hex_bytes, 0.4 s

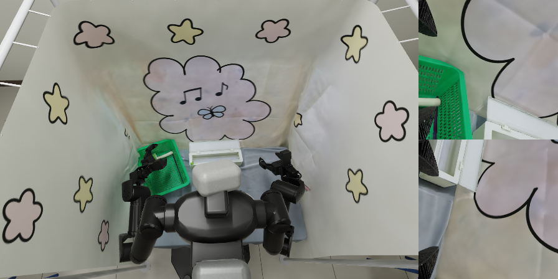R 350 1214 522, -25 60 76, 95 1 31, 92. L -262 1251 561, 34 52 78, 47 63 -62, 92. Camera 1447, 1 89 45, 100 -1 0

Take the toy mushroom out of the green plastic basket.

8008008008008008000004DBA316E64CF5D2B3C000
